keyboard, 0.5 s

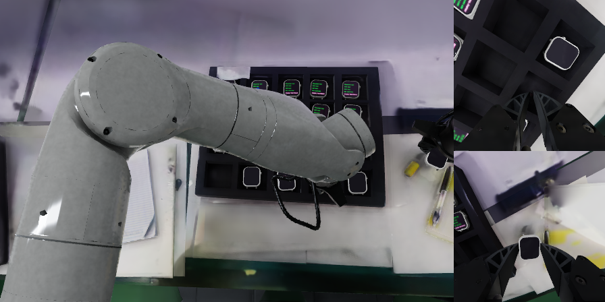R 295 768 181, 0 100 0, 89 0 -45, 37. L 76 827 155, 1 100 0, 48 0 -88, 16. Camera 846, -13 96 26, 99 14 0

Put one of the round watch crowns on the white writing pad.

R> x7 L> d2 f1 s1 x1
